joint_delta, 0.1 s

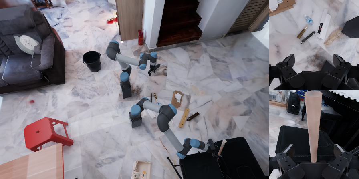R joints -242 -43 77 -191 -61 -32, 633 -905 546, 81 -48 -34, -38 -87 32, 85. L joints -209 -110 121 -105 -104 30, 350 144 565, -5 -25 -97, -86 -48 17, 85. Camera -175 -786 1945, 15 48 -86, 96 -29 0

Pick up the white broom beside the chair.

R507515477503495506459 L492523506466470530500
